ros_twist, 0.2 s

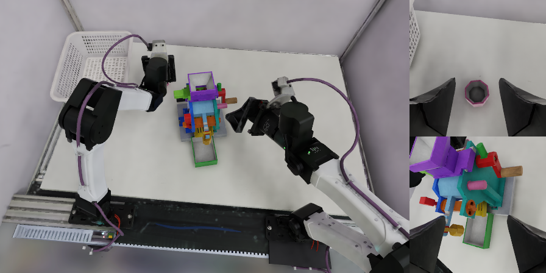R 278 -101 208, 76 56 -33, 36 -78 -51, 85. L 542 192 93, 95 15 -27, 15 -99 -1, 59. Camera -122 -14 829, 46 2 -89, 7 -100 1

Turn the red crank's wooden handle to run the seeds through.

right_twist: {linear: {x: 0.058, y: -0.026, z: -0.028}, angular: {x: -0.27, y: -0.32, z: 0.55}}
right_gripper: {position: 0.077}
left_twist: {linear: {x: -0.059, y: -0.018, z: 0.103}, angular: {x: 0.09, y: 0.17, z: -0.64}}
left_gripper: {position: 0.060}
